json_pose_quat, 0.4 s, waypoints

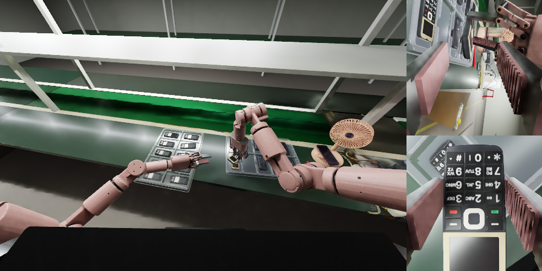R 540 -190 121, 19 -18 -96, -76 -65 -3, 46. L 479 -12 167, 36 -90 -25, 9 -24 97, 38. Base. Camera 63 -2 761, 70 2 -71, 2 -100 -1
{"right": {"position": [0.540, -0.190, 0.121], "rotation": [0.042, 0.899, -0.417, 0.127], "gripper": 0.046}, "left": {"position": [0.479, -0.012, 0.167], "rotation": [0.600, 0.778, 0.146, 0.116], "gripper": 0.038}, "base": [0.000, 0.000, 0.000]}

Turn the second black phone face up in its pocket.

{"right": {"position": [0.563, -0.241, 0.084], "rotation": [0.024, 0.963, -0.195, 0.185], "gripper": 0.036}, "left": {"position": [0.477, -0.002, 0.169], "rotation": [0.602, 0.777, 0.145, 0.114], "gripper": 0.040}}
